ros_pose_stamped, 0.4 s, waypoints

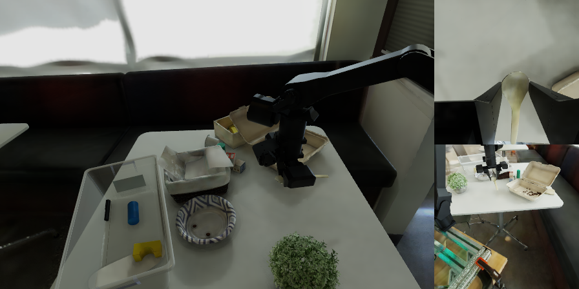R 394 17 82, 4 0 -100, 72 -69 3, 33. Camera 202 478 523, 56 -61 -56, -77 -63 -7
pose: {position: {x: 0.3943, y: 0.0173, z: 0.0818}, orientation: {x: 0.919, y: 0.394, z: 0.019, w: 0.010}}
gripper: {position: 0.0331}

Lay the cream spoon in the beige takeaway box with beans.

pose: {position: {x: 0.4768, y: -0.1187, z: 0.0759}, orientation: {x: 0.845, y: 0.532, z: 0.031, w: 0.042}}
gripper: {position: 0.0307}
